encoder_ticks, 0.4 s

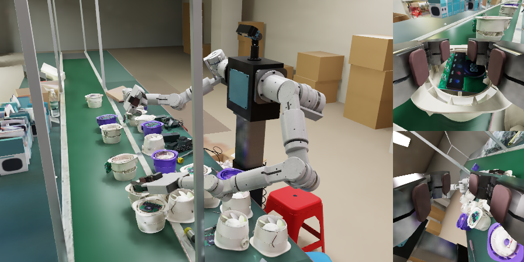R joints 149 -72 -48 -31 61 126 -36, 550 -224 361, 0 100 0, 51 0 -86, 44. L joints -113 -45 158 -90 7 -14 -46, 657 126 105, 51 -80 -32, -85 -52 -3, 41. Camera 901 1618 908, -32 -88 -34, -94 34 0
3740,1229,1506,1700,2740,3484,1640,44,763,1541,3847,1026,2123,1891,1529,41

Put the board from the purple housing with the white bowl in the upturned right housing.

3740,1229,1506,1700,2740,3484,1640,46,747,1560,3856,997,2123,1906,1511,46
